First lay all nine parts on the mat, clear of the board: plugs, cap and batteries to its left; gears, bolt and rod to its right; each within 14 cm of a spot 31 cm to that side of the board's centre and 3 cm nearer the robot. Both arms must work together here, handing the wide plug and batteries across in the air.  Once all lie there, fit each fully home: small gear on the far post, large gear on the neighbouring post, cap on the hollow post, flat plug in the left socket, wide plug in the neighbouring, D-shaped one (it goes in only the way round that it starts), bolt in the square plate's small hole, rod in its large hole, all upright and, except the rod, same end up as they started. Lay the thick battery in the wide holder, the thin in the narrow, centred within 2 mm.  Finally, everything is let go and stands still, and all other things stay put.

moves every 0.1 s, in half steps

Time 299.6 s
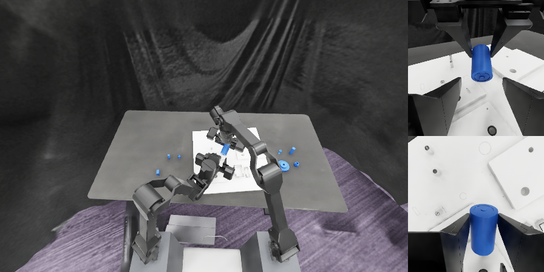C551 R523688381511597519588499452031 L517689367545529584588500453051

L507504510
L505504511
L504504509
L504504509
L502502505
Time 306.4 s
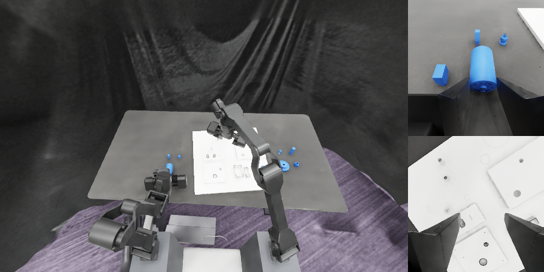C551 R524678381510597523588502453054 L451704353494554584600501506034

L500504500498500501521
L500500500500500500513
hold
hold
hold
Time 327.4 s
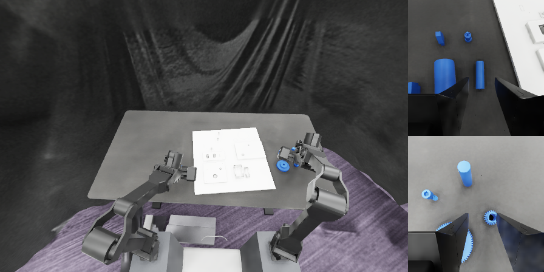C551 R611700365523586546589501455034 L466696354506579561599501490032

R526504475503500492500
R511502491
hold
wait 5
R499510503
R501522506
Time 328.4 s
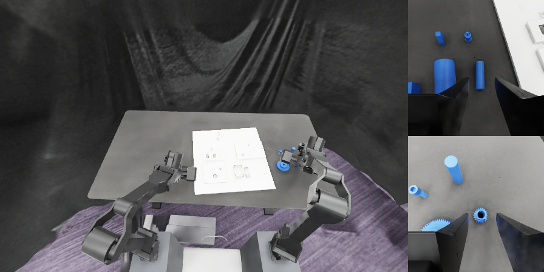C551 R613701363524585547590499456034 L466696354506579561599501490032

R501522506
R502518505
R502508504501500502474
R501502502501500502474
R499500503500498500488
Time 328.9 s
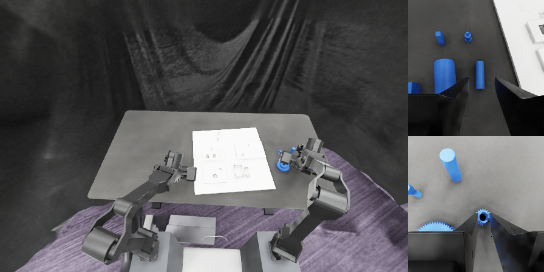C551 R613704364524585547590499456012 L466696354506579561599501490032

R501500502
hold
hold
R498486501502500499505
R498472501
R489454505
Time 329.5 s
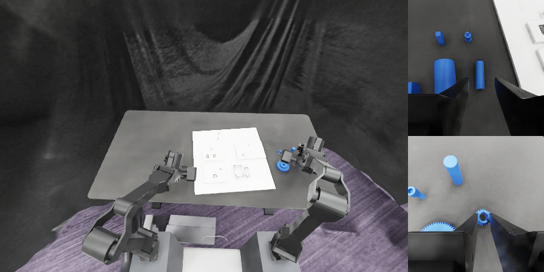C551 R613701364524585548590499456012 L466696354506579561599501490032

R480442509
R476446511
R481454511
R490476507
R498492501
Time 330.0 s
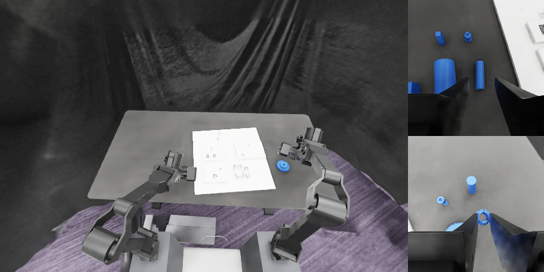C551 R608691366524584548590499456012 L466696354506579561599501490032

hold
hold
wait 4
R496498506
R485496525500494500500
R471492548500486500500
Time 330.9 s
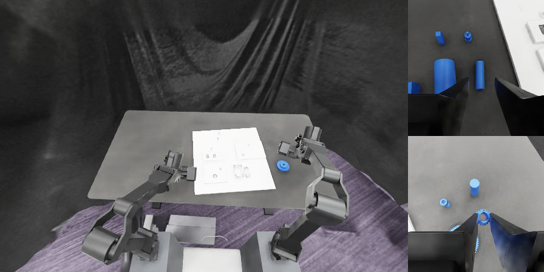C551 R607690369523584548591499458012 L466696354506579561599501490032

R453490570500480500500
R432490588500476500500
R411488600500472500500
R392492606500468500500
R375494607500464500500
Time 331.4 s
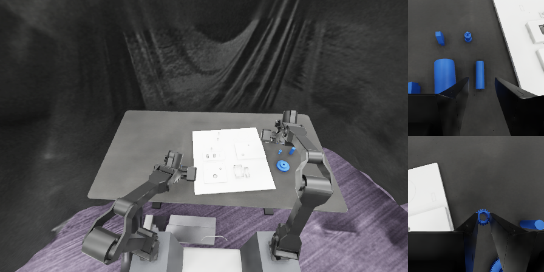C551 R587689393511584552598499480012 L466696354506579561599501490032

R357500601500462500500
R343506589500462500500
R334510576500464500500
R332514561500464500500
R336514544500466500500
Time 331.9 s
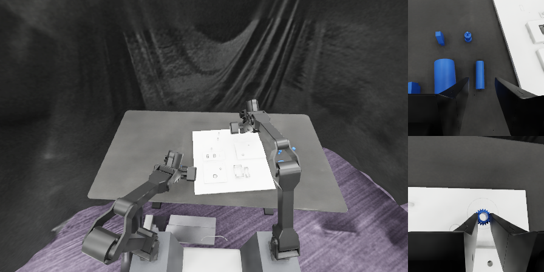C551 R547692412494585553599499513012 L466696354506579561599501490032

R344518529500468500500
R362518517500474500500
R385516508500478500500
R415512501500484500500
R452508500500490500500
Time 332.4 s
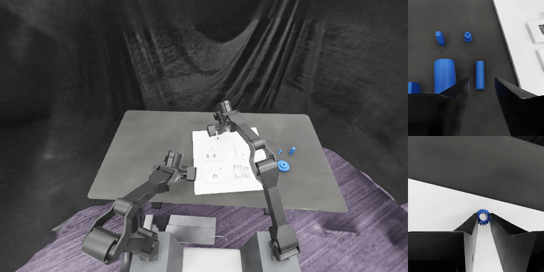C551 R518696415484585551595499532012 L466696354506579561599501490032

R480502500
hold
hold
hold
hold
R499506498
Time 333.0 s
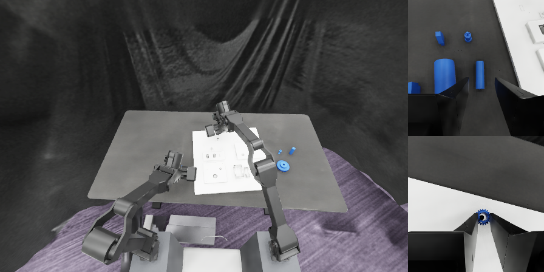C551 R517696415483585550594499533012 L466696354506579561599501490032

R501510497
R499512498
R500510500
R500508500
R500508500
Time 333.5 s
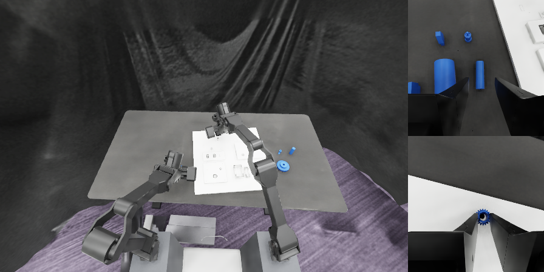C551 R517699415483585550594499533012 L466696354506579561599501490032

R500506500
R500506500
R500508500
R500512500
R500512500
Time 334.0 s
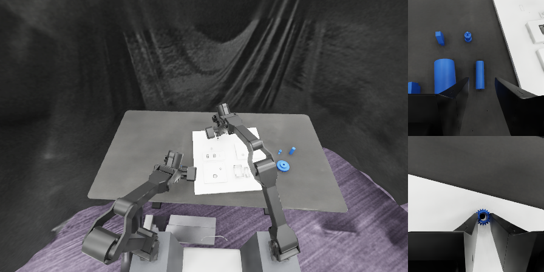C551 R517700415483585550594499533012 L466696354506579561599501490032

R500512500
R500510500
R502512499
R500506500
R498506501
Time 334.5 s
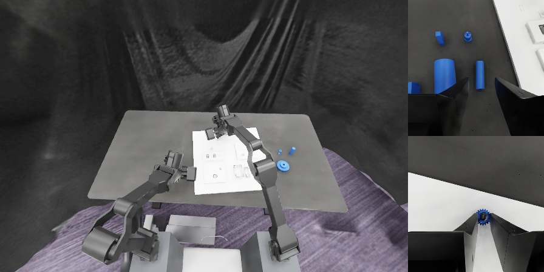C551 R517702415483585550594499533012 L466696354506579561599501490032

R500508500
R500512500
R502508499
R502504499
R499506498
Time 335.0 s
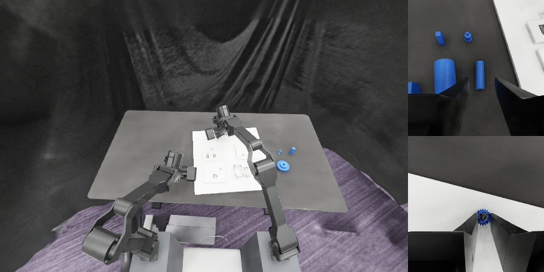C551 R517702415483584551594499533012 L466696354506579561599501490032

R499506498
R502504499
R502506499
R499506498
R499504498
R502504499
R502504499
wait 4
R499500498
R499496498
R500496500500500500514
R500498500500500500512
R500482500500500500507
R500460500
R499466503503500501528
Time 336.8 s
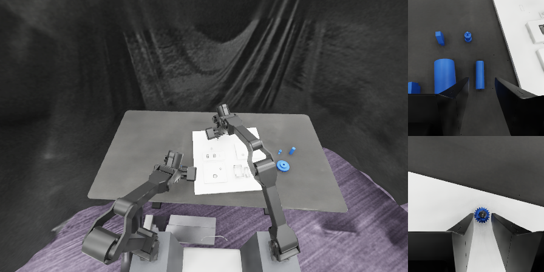C551 R517700415483585550594499533028 L466696354506579561599501490032

R499482503503500501528
R499494503503500501515
R499494503
R499492503
R501492502
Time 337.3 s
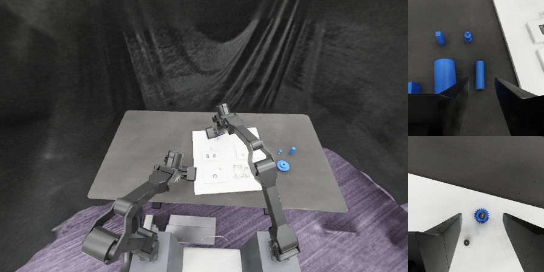C551 R517700415483585550594499533050 L466696354506579561599501490032

R501492502
R498496501
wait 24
R508498498499502498500
R530496497497506499500
R561496494497510499500
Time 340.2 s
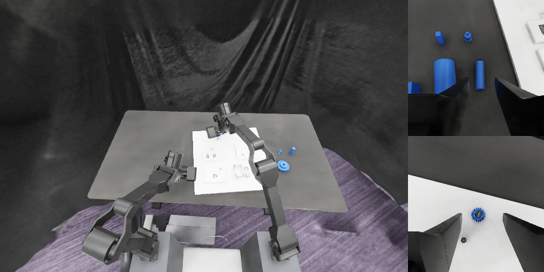C551 R520698414484585550595499531050 L466696354506579561599501490032

R591494487497516499500
R613494477495520498500
R629494465495524498500
R640496451493526499500
R645498438494528501500
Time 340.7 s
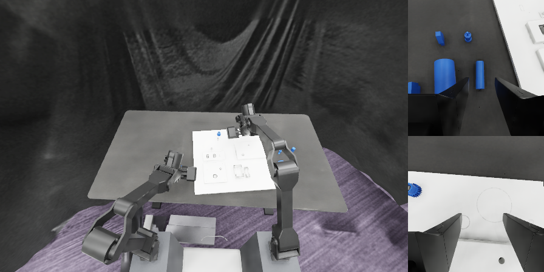C551 R551696406495587549599499512050 L466696354506579561599501490032

R644502421493528499500
R638508408493530499500
R627510398494530501500
R613514391494530501500
R597518390492528502500
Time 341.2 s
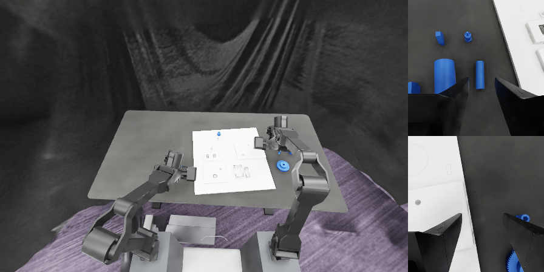C551 R583697382507590544599499486050 L466696354506579561599500490032

R580520395494524501500
R562518406495522502500
R545516420496516500500
R533512441496514500500
R515510465498508501500
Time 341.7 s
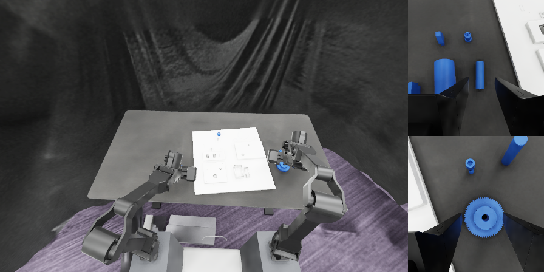C551 R595700362512591539596499471050 L466696354506579561599500490032

R504504485
hold
hold
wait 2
R502512504
R502522508499498498500
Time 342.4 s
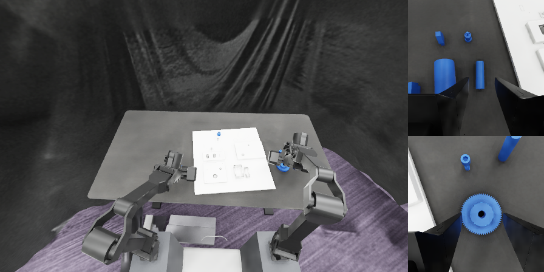C551 R596701362513591539595499470050 L466696354506579561599500490032

R498524505
R500518504
R501510502500500500473
R500504500500500500473
R499502498500500500487
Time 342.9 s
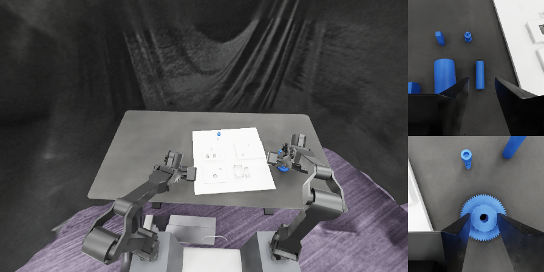C551 R595704363513591539596499471030 L466696354506579561599500490032

R499502498500500500495
R500502500500500500495
R500502500498500501495
R499486498498500501505
R500472500
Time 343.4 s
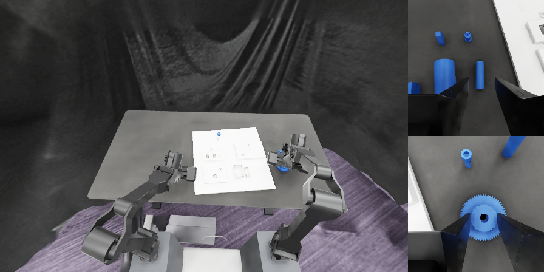C551 R595703362512592538596499471030 L466696354506579561599500490032

R490452507
R479440512
R477444513
R480454509
R490476507
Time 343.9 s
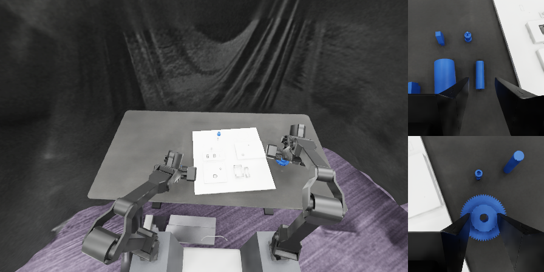C551 R591691365512592538596499471030 L466696354506579561599500490032

R496492502
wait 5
R494498507502498499500
R483496525500494500500
R465490549500486500500
R446486571502480499500
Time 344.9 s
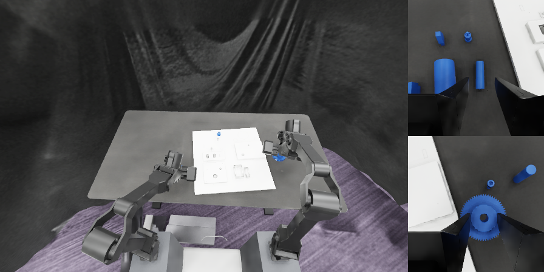C551 R586690371510591539597499476030 L466696354506579561599500490032

R425486587503474501500
R405490596500470500500
R386492596500468500500
R366498592500466500500
R356504583500464500500
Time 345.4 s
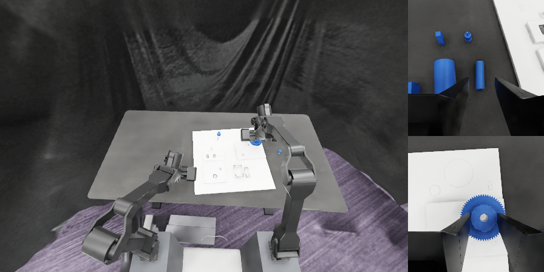C551 R559689394500591541600499503030 L466696354506579561599500490032

R347512570500464500500
R347514555501466502500
R353516539500470500500
R366518524502472499500
R389518511502478499500
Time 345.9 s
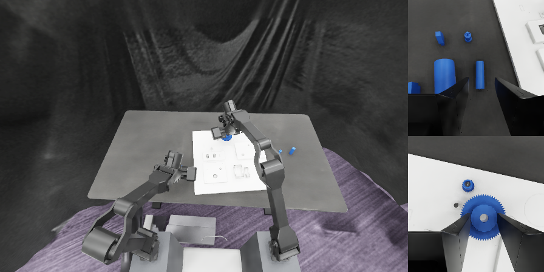C551 R523694405488591539595499531030 L466696354506579561599500490032

R417516507500484500500
R451510503500490500500
R481502502
hold
hold
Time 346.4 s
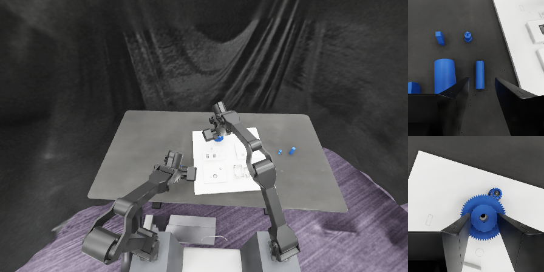C551 R514696405486591538593499536030 L466696354506579561599500490032

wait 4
R500504500
R502510499
R503510501
R503510501
R501506502
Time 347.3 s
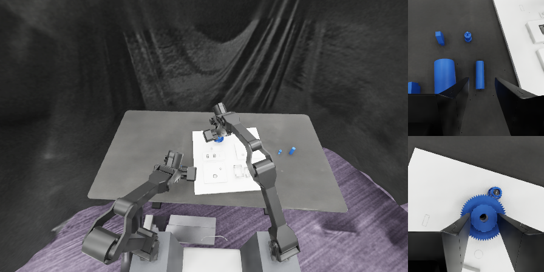C551 R515698405486591538593499536030 L466696354506579561599500490032

R500506500
R500504500
R500506500
R503510501
R500512500
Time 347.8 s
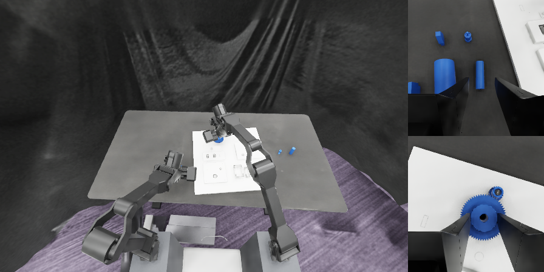C551 R515699406486591539593499536030 L466696354506579561599500490032

R500510500
R500510500
R500512500
R500510500
R500510500
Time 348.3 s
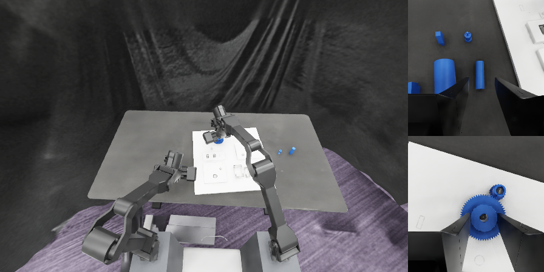C551 R515701406486591538593499536030 L466696354506579561599500490032

R500510500
R500510500
R502508499
R502506499
R502506499
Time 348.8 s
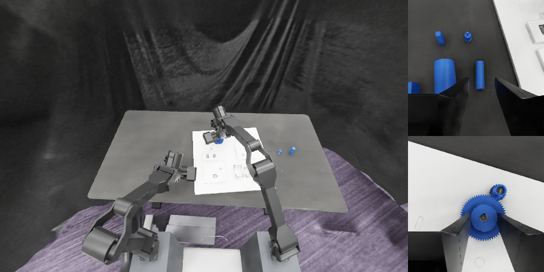C551 R515702406485591539593499536030 L466696354506579561599500490032

R502504499
R502504499
hold
R502504499
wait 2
R499500498
R499496498
R500496500498500501520
R500494500498500501520
R500482500500500500513
R498466501
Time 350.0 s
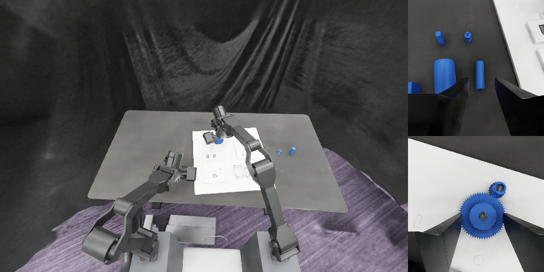C551 R515702405486592537593499536051 L466696354506579561599500490032

R499472503
R499484503
R499494503
hold
R500494500
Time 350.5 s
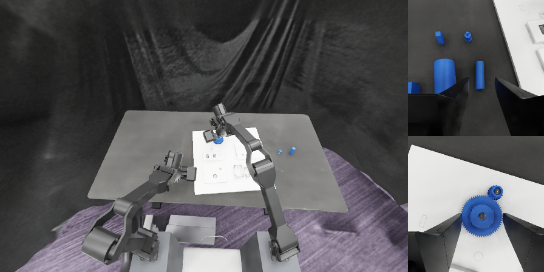C551 R515699406486592538593499536051 L466696354506579561599500490032

hold
R498496501
hold
hold
hold
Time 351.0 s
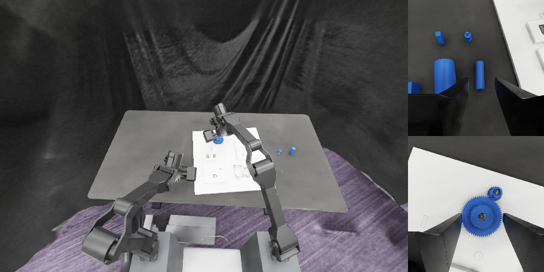C551 R515699406486591538593499536051 L466696354506579561599500490032

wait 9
R516498501500502500500
R556490507500510500500
R611482511498522501500
R664474507497532499500
R703468491497540499500
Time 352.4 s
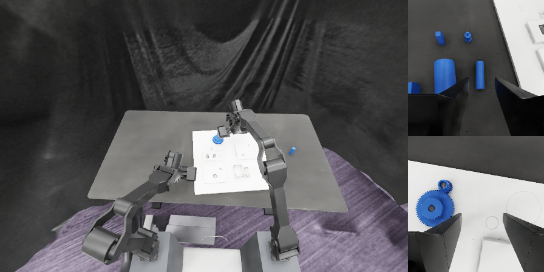C551 R540694407492592539598499520051 L466696354506579561599500490032

R728466469496546500500
R740466443496550500500
R738466415496554500500
R725470391496554500500
R702476375496552502500
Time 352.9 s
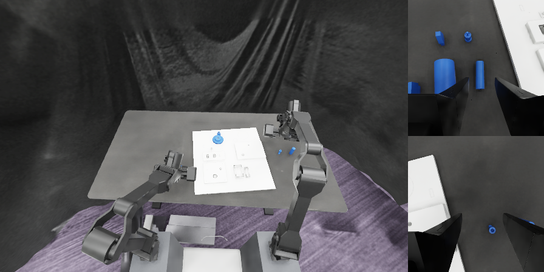C551 R597685388510593536597499476051 L466696354506579561599500490032

R672482366496548502500
R636486370496542502500
R601492384496536502500
R567494410498528501500
R537498446498516501500
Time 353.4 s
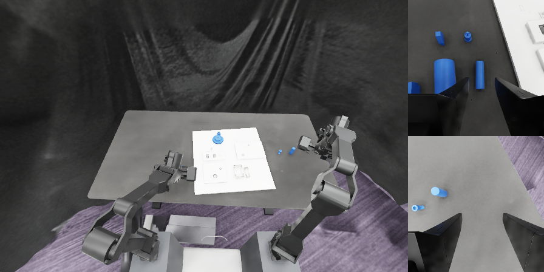C551 R625682361519594529584499446051 L466696354506579561599500490032

R512500479
hold
hold
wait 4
L500506504492500502500
L501522517473500504500
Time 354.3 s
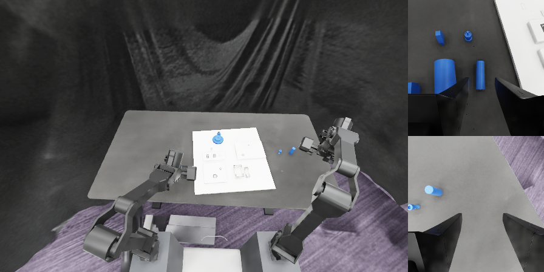C551 R626682359519594528584499445051 L465697354505580559599501490032

L502538523459500506500
L501534517464500503500
L501518506483500501500
L499504503
hold
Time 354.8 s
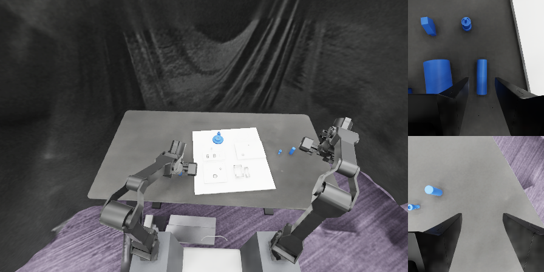C551 R626682359519594528584499445051 L465703357503591540600501490032

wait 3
L501512502
L502524505500504500500
L501520502
L501514502
L502514504
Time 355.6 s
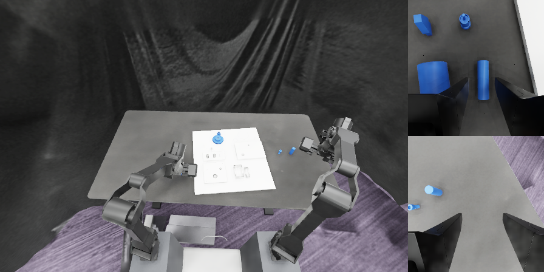C551 R626682359519594528584499445051 L465706358503591541599502489032

L501512502500498500476
L500504500500498500476
L499500498500500500489
hold
hold
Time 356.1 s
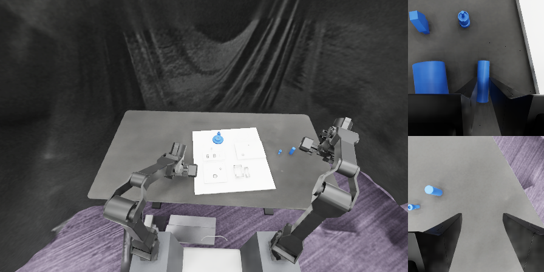C551 R626682359519594528584499445051 L466707358503591541599501489012

hold
L504480500499500498505
L508458498
L525426497
L540406495
L548398495
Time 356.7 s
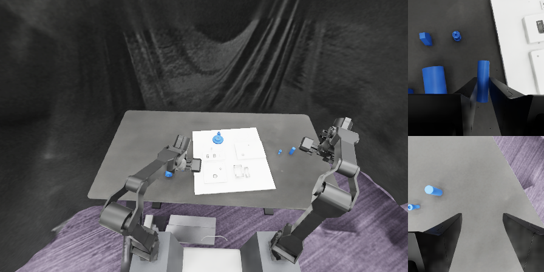C551 R626682359519594528584499445051 L472692358504592540599500488012

L548400495
L540416495
L531430497
L515464500
L506488499
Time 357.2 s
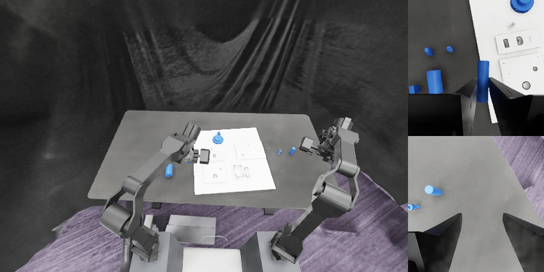C551 R626682359519594528584499445051 L480676358504591540599501488012

hold
hold
hold
L506502504
L524502509499498498500
L550500519497496497500
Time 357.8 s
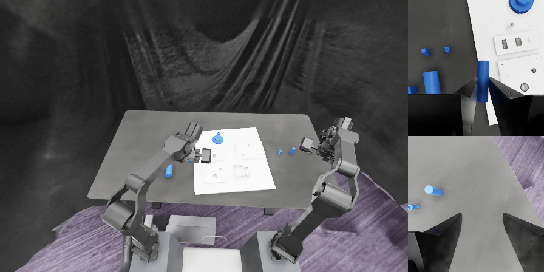C551 R626682359519594528584499445051 L483677359504592540599500490012

L577502524496494495500
L599510525496492495500
L617518521496492495500
L632526515496490495500
L640536504496490495500
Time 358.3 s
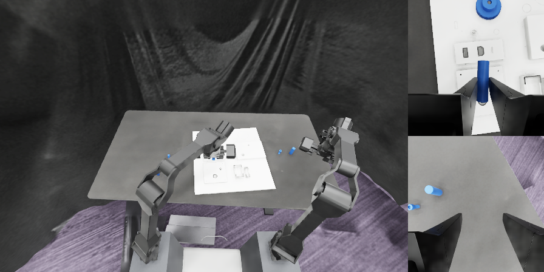C551 R626682359519594528584499445051 L511682364504593536600497497012

L643544490496490495500
L640550478496490495500
L628554468498490495500
L611552463498492496500
L588548462499494498500
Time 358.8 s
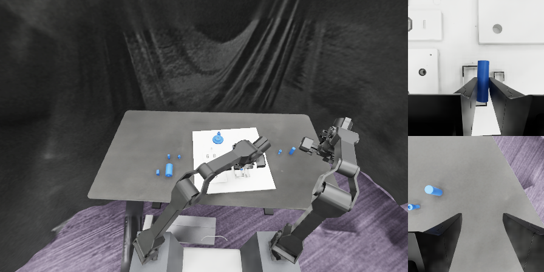C551 R626682359519594528584499445051 L542696357504594535600494505012

L565536468
L537522481499496498500
L515508493
hold
hold
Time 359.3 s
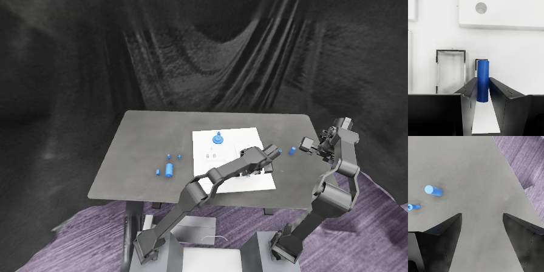C551 R626682359519594528584499445051 L549700354504594535600494507012

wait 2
L503502501
L503506501
L500508500
L500510500
L500508500
L500508500
